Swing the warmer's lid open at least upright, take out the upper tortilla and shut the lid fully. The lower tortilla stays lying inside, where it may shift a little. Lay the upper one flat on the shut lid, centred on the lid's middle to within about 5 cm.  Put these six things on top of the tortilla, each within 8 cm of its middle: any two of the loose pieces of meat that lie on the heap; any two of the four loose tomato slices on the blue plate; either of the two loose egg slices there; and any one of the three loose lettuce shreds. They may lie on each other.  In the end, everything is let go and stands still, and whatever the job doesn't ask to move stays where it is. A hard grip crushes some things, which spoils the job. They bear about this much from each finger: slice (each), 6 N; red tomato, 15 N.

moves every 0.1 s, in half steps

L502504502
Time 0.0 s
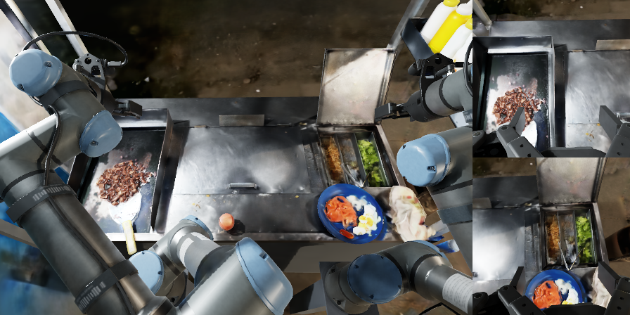C556 R605635372501587549600500498088 L417635379501587549600500498088

L505518507498504504500
L514538516495510509500
L524558523494516513500
L535576530494520517500
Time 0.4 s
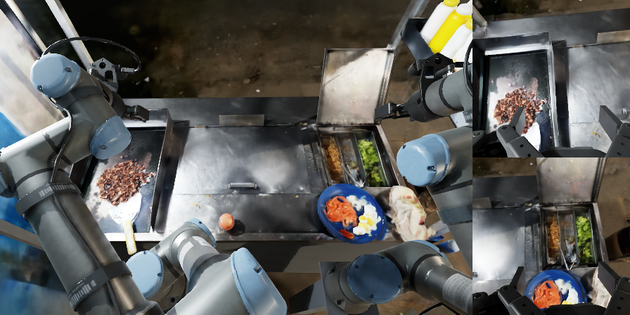C556 R605635372501587549600500498088 L419640381499588547600505492088

L547590532493524521500
L563602533493528525500
L575608529495530528500
L588612522497530530500
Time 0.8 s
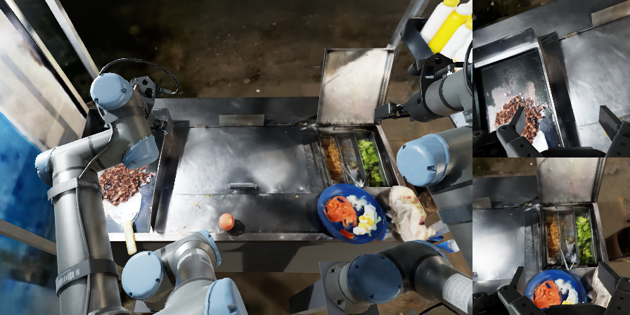C556 R605635372501587549600500498088 L431661388492589545594521473088

L599612512500530532500
L609608499504532533500
L613602485508532531500
L612594469511530529500
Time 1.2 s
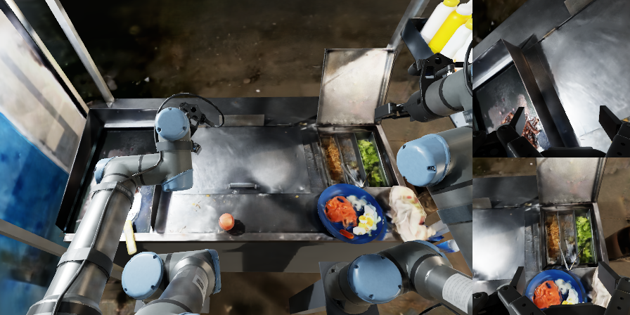C556 R605635372501587549600500498088 L451680387484585550580541456088

L606586454513528528500
L595574443513528524500
L582562435514526520500
L570548434514522518500
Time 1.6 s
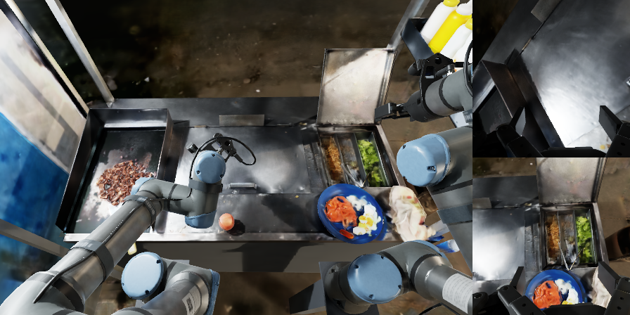C556 R605635372501587549600500498088 L468693377481578560565556448088

L556538436514518516500
L540528446513516512500
L527520457509512507500
L515510474505508505500
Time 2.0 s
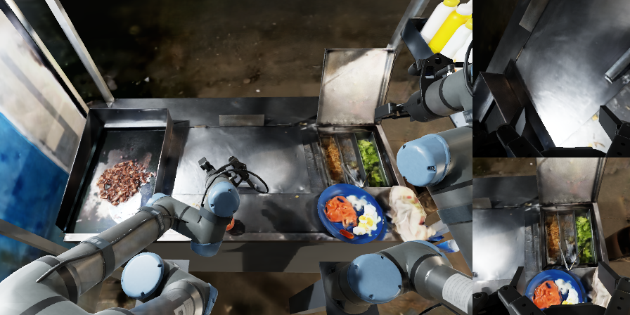C556 R605635372501587549600500498088 L475698368482572567556564447088

L505504489
hold
hold
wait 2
L504504500502502500500
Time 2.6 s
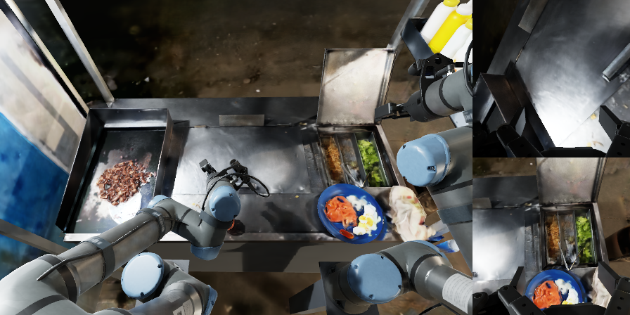C556 R605635372501587549600500498088 L476699366482571568555565447088

L514514502501506506500
L528528501502514514500
L542540499503522525500
L551550494505528529500
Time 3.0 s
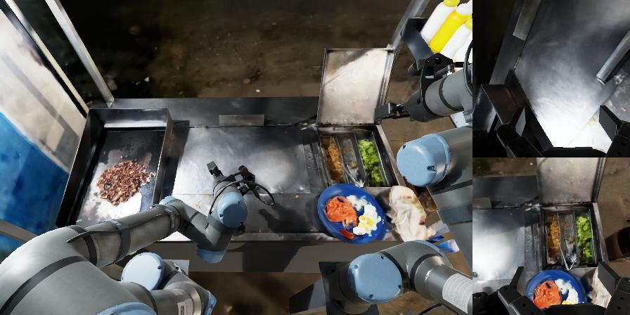C556 R605635372501587549600500498088 L481704367482568571542571443088

L554558486504530533500
L553562478506530533500
L550562470506530533500
L542558465506528531500
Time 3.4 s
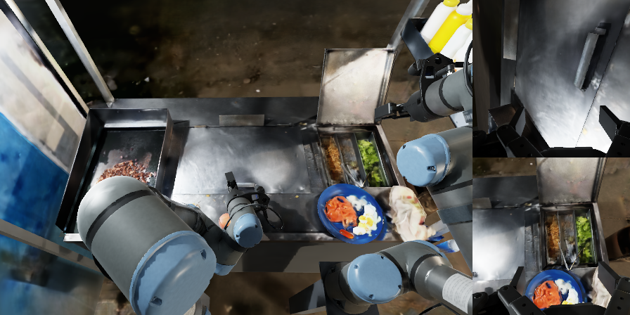C556 R605635372501587549600500498088 L491715362482561577515579441088

L532550464507526527500
L522538468506520521500
L513524477505512513500
L505510491501504506500
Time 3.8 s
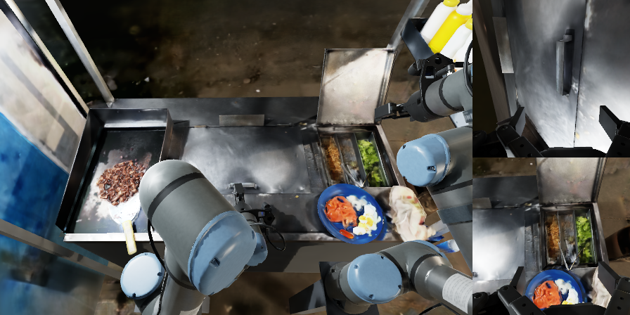C556 R605635372501587549600500498088 L494721357484557581499582443088

L500504498
hold
hold
hold
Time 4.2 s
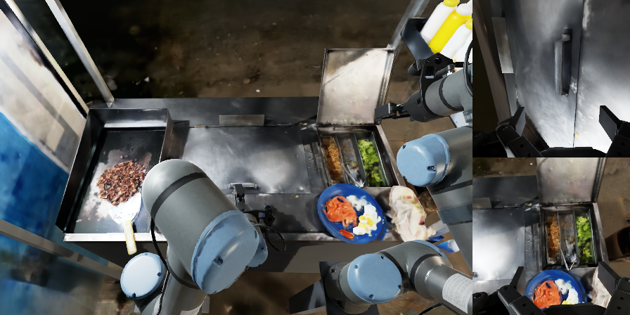C556 R605635372501587549600500498088 L494722357484557581499582442088

R500506498 L501506510500500500460
R498510496 L502512520500500500460
R499514494498500500500 L501518526500500500460
R499514494 L501520526500500500460
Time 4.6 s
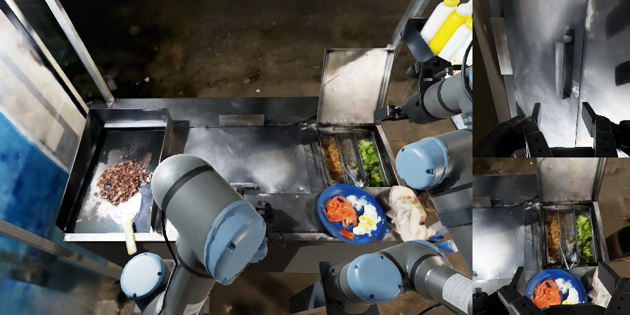C556 R605636372501588548600500498088 L495723360484557581499582442052

R499516494 L501520526500500500468
R499516494498500500500 L501520528500500500477
R498514496 L501516524500500500493
R499514494496500500500 L501518524
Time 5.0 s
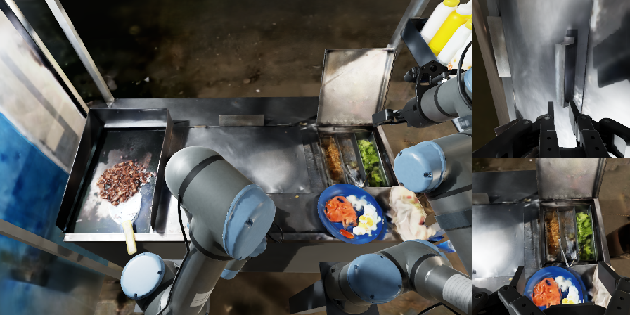C556 R605639370501588547600500498088 L495727365484557581499582442020

R499516494 L501516524
R499516494 L501520528
R499516494498500502500 L501518528
R497514494 L501520528
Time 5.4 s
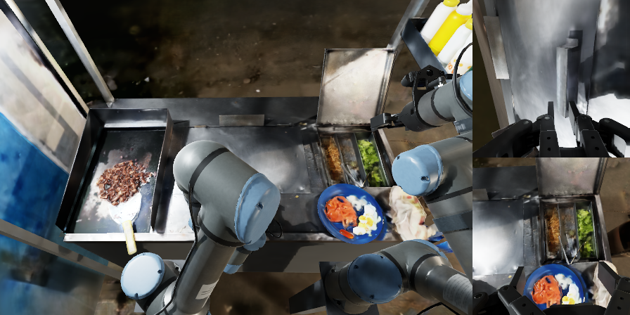C556 R604642369501589546600500498088 L495731370484557581499582442020

R499512494 L499516522
R498514496498500500500 L500516520
R498512496 L502514520
R498514496 L500510514
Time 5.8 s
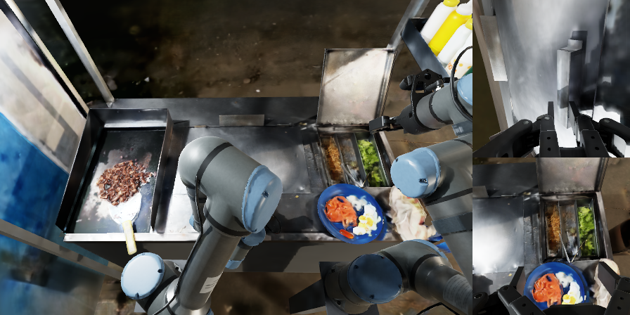C556 R604644368500590545600500498088 L495733374484557581499582442020

R499516494496500500500 L501504506
R499514494 L500492500
R499514494 L500484500
R498514496 L500472500500502498500
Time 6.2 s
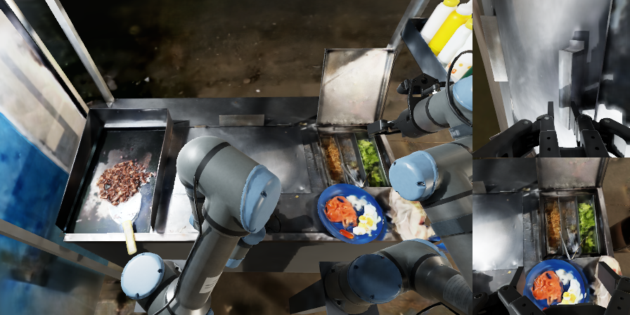C556 R604647367500590543600500498088 L495733374484557581498582442021

R498514496498500500500 L500468502
R499514494 L500466504500504498500
R499514494 L499466506
R499516494498500500500 L499464506500502498500
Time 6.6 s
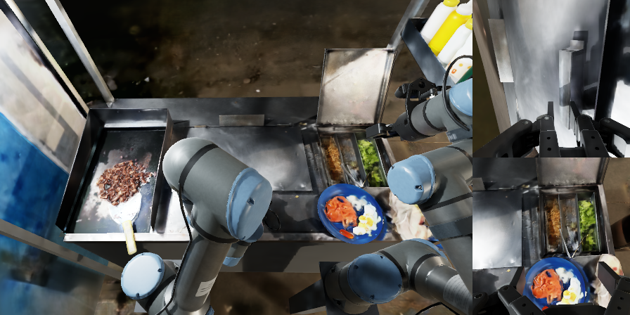C556 R604649366501591542600500498088 L495727375486557581498581442021

R499514494 L499462508500502496500
R499514494496500500500 L499462508
R499514494 L499464508
R498516496 L499466508500502498500
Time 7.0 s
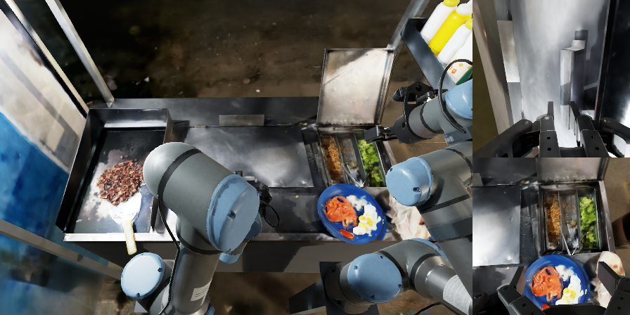C556 R604652365501591540600500498088 L495721376488558581498581442021

R499516494 L501466510
R499514494498500500500 L501466510
R499514494 L501464512500502498500
R499516494 L501464512
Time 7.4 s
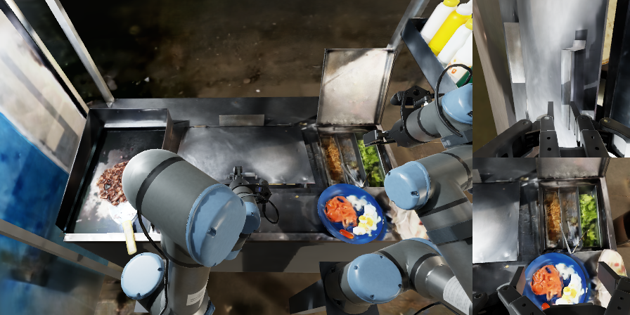C556 R603655364501592539600500498088 L495715377490559581498581441021

R499516494498500502500 L501464512
R498514496 L499466510500502498500
R498514496496500500500 L499466512498502498500
R499516494 L499466512494502497500
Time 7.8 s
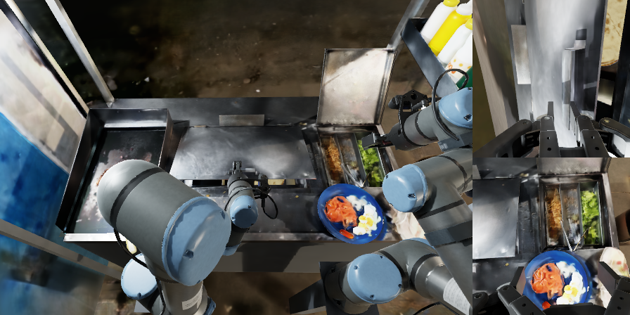C556 R603657363501592538600500498088 L495710379492560580498580440021

R499516494 L500468514492502497500
R499516494498500502500 L500466516492502497500
R498514496 L500466516492502497500
R499514494 L500464516492502497500
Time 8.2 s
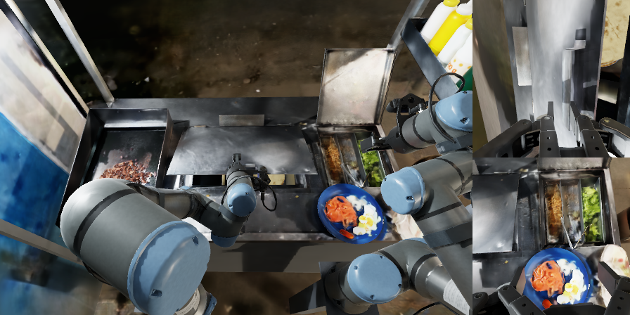C556 R603660362500593537600501498088 L495705381494564577498577436021

R499516494498500500500 L500468514494502497500
R499514494 L500470514494502499500
R498514496498500500500 L500470516494502499500
R499514494 L500468520492502497500
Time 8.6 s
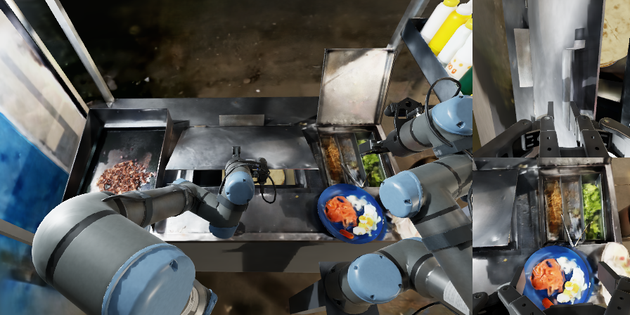C556 R603663361500593536600500498088 L495699384496568573498573432021

R498514496498500500500 L500468520492502497500
R499514494 L500468520492502497500
R498514496496502500500 L500468518492502499500
R498512496 L500470516494500497500
